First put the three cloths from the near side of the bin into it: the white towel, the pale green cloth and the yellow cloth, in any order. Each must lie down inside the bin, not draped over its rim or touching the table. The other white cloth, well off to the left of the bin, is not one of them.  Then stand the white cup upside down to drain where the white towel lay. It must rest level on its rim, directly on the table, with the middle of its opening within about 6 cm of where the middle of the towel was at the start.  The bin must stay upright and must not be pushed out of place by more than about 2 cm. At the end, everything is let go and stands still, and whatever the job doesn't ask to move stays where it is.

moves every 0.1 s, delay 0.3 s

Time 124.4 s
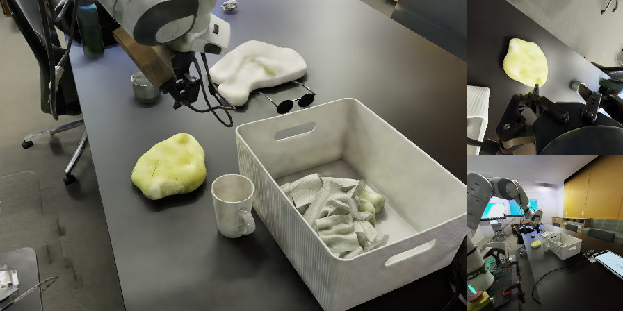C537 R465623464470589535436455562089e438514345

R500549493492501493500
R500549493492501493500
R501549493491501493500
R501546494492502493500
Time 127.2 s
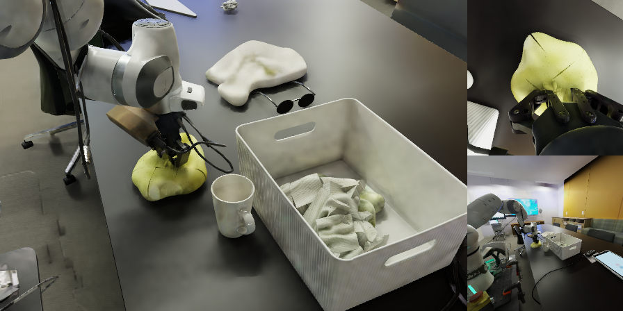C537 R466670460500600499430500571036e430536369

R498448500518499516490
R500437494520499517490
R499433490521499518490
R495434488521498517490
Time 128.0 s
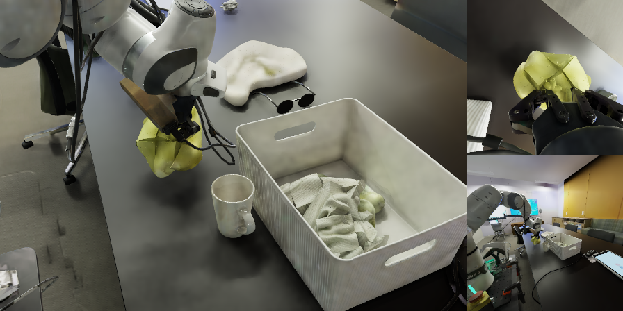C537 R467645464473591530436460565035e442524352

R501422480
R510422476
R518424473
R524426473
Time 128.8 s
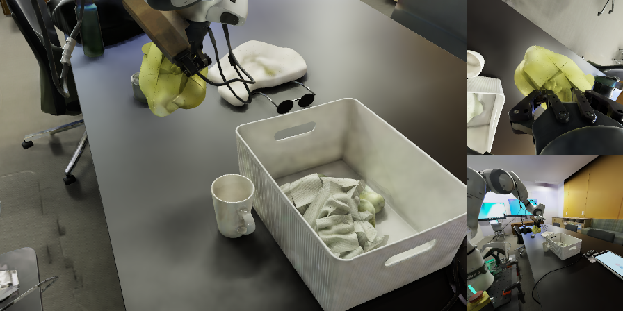C537 R475601457470589536437454562035e437507336

R494502498
R495502498
R496502498
R498501498
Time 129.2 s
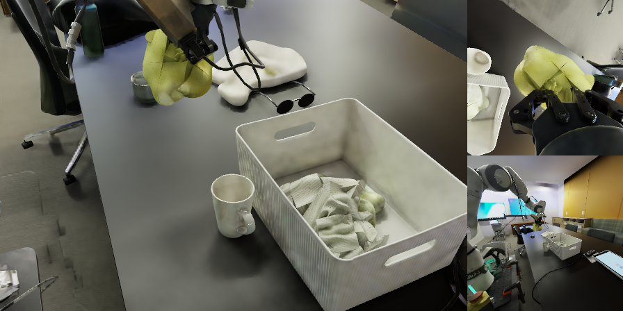C537 R475598456470589535437454562035e435505335

R499500498
hold
R501500498
R501499498
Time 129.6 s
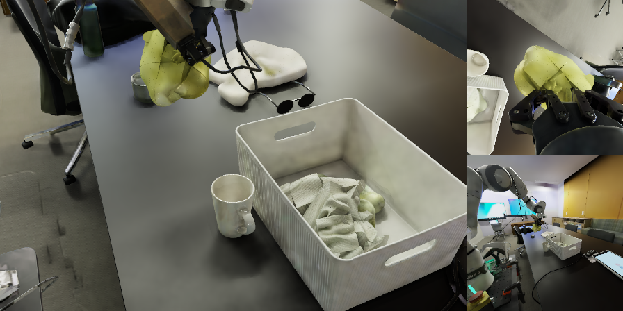C537 R474599456468588536437452561035e435505335

R501499498
R501498499
hold
hold
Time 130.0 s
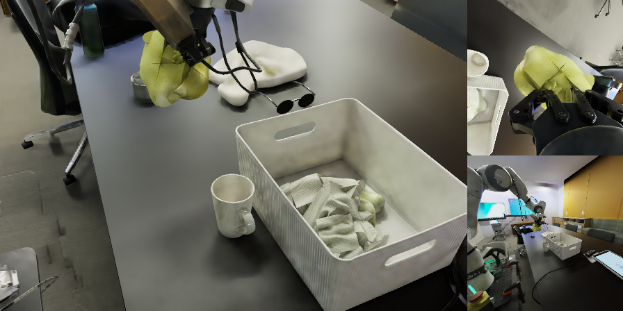C537 R474599456468588536437453561035e435505335

hold
hold
hold
hold
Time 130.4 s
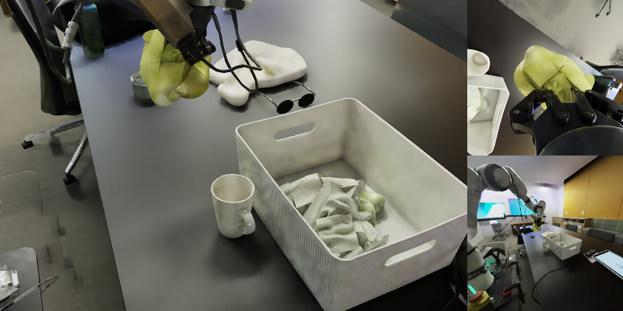C537 R474598456469588536437453561035e434505334

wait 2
R514501494499502498490
R527501487497504496490
R539501481496506495490
R534500483496505495490
R535499483495505495490
R538499483494505494490
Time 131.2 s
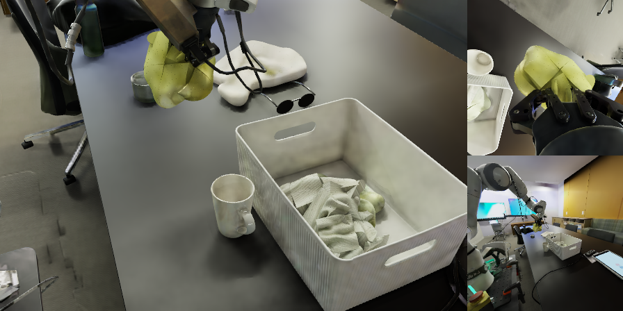C537 R480599453472589535438455564035e435505334

R543499481493506494490
R535499485494505496490
R535499484494506496490
R538499483494506496490
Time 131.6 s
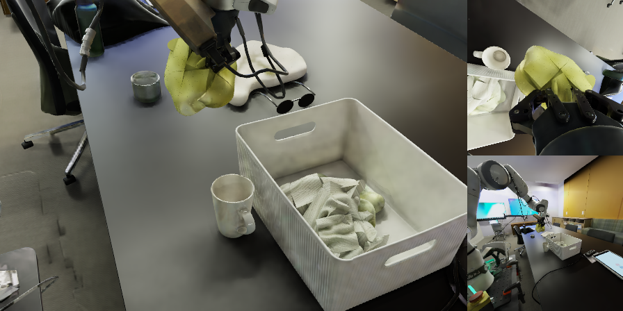C537 R490599447478592533438461568035e435504333

R543500481493507496490
R535500485494505497490
R537501486494506497490
R539503486494506496490
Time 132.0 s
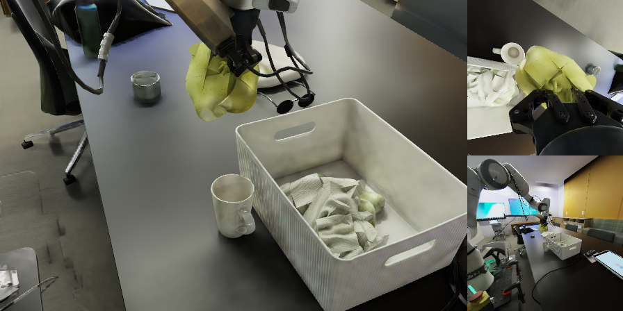C537 R500598441484594530440467573035e436505332

R545504484493507496490
R537506489494505497490
R539507489494505497490
R541507488494506497490
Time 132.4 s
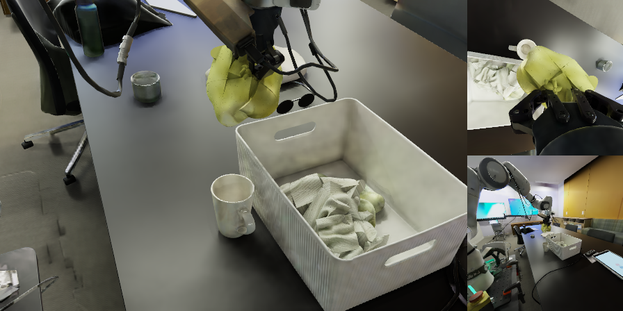C537 R512597434491596526442474577035e437505332

R547507486493507496490
R539507490495506497490
R540507490495506497469
R542508489494506497469
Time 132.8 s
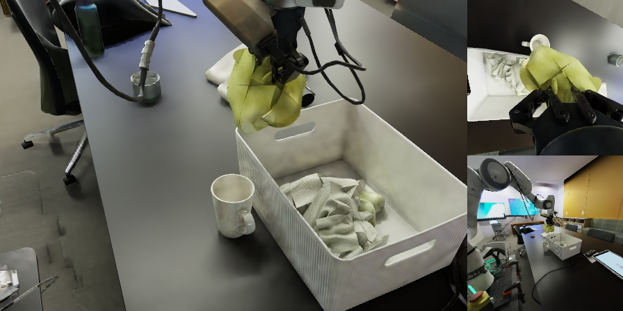C537 R520597428496597522445479581031e439506332

R547508486493507496469
R539508490494506497490
R541509490494506496490
R543509489494506496490
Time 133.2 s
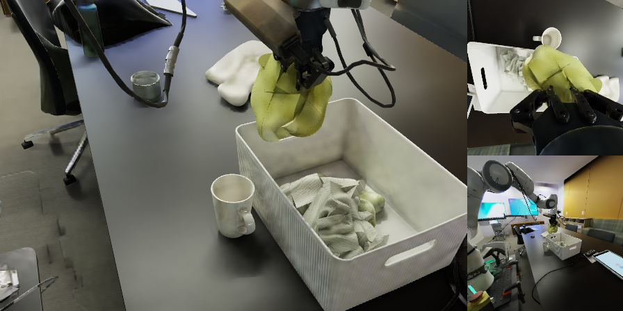C537 R531597423501598519448484584031e442509332

R548508486493507495490
R539509490494506497490
R539516491494507497490
R540524491493507497490
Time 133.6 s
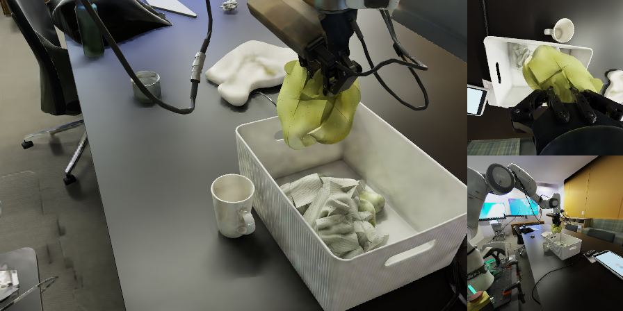C537 R541597417506599514451490587031e445511333

R543530489493507496490
R536541492493506499490
R527550497494504501490
R519557501495503503490
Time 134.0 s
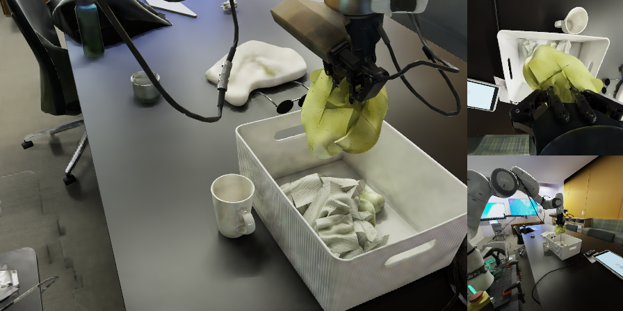C537 R552600411510599509456497590031e449517335

R514546504496502502490
R511546504496502502490
R511547504496502502490
R510552504496502502490
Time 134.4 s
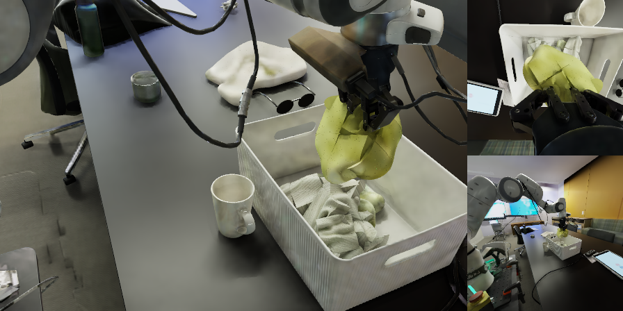C537 R555612410507600506457498590031e453523337

R510544504497502502490
R510547504497502502490
R511549504497502502490
R510549503497502501490
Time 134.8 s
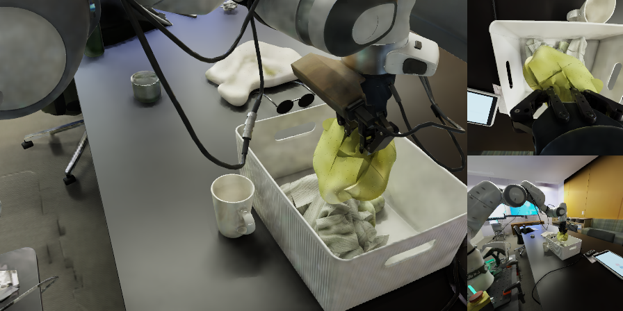C537 R555623410503600503458498591031e457529339

R510551503497501501490
R510552503
R511539504499501498540
R511527504499501498540
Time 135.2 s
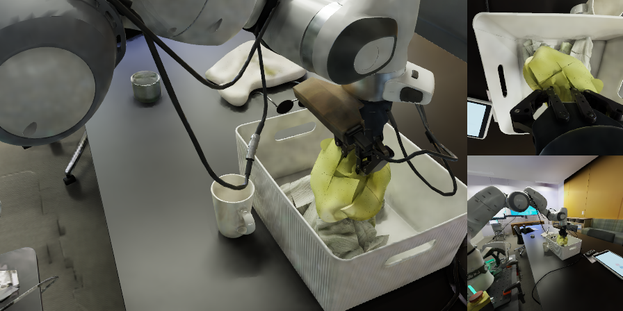C537 R555634410500600502458498591031e460535341

R510517503499501498540
R510510503499501498540
R509510502499501498540
R508511502499501498530
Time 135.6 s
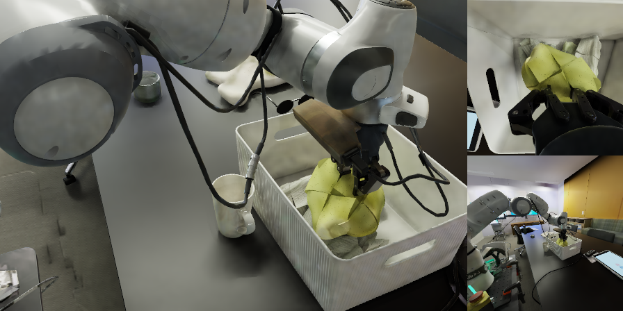C537 R555641410499600502458498591054e461540342

R506512501499501499520
R504510502499501499510
R503506503
R501501503
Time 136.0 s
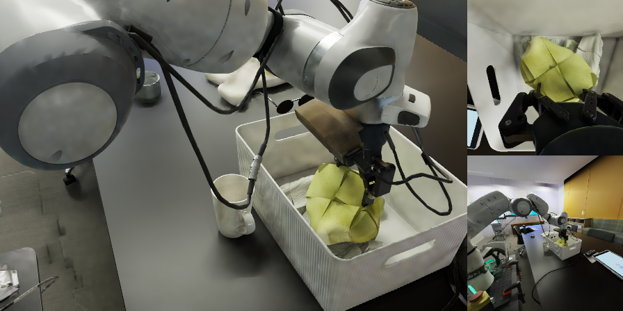C537 R557642410501600501458500591088e462542342

R500498502
R499497501
R498497500
R498498499
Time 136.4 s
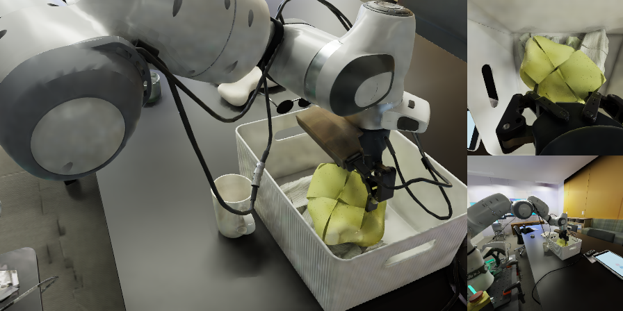C537 R558645411502600500459501591088e463544343

R497499498
R497480498
R497461498
R491444498
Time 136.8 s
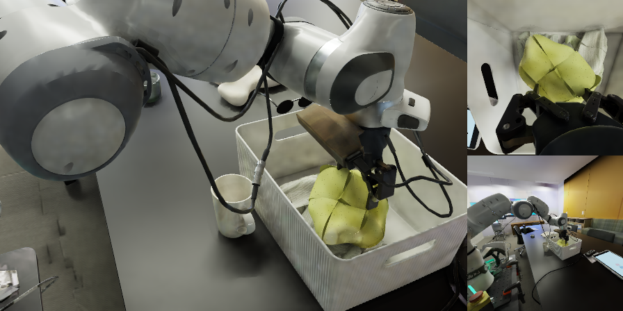C537 R558644411502600500459500591088e462544343

R485434496
R473433496
R464438495499500503500
R455445494498500504500
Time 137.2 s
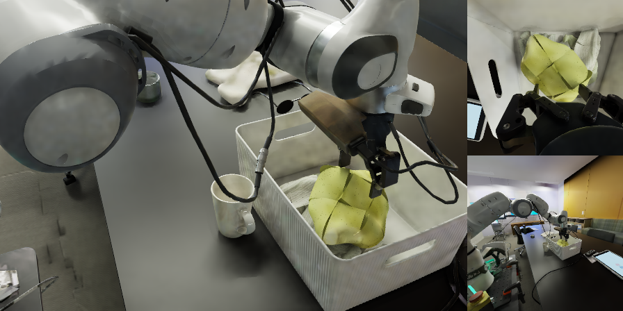C537 R558630413503600501459500591088e460538342

R449448493498501505500
R458465491498501504500
R469480490499501503500
R479493490499500503500
